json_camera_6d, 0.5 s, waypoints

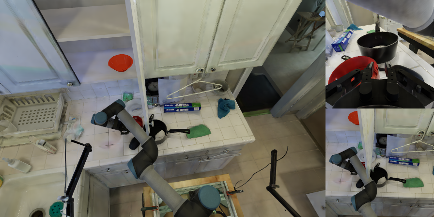R -224 156 1311, 91 29 30, -12 87 -48, 29. Camera 1245, 0 -57 -82
{"arm": {"position": [-0.224, 0.156, 1.311], "rotation": [0.403, -0.398, -0.824, -0.117, 0.870, -0.478], "gripper": 0.029}}

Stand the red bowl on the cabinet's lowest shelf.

{"arm": {"position": [-0.222, 0.159, 1.315], "rotation": [0.403, -0.393, -0.827, -0.128, 0.870, -0.476], "gripper": 0.000}}
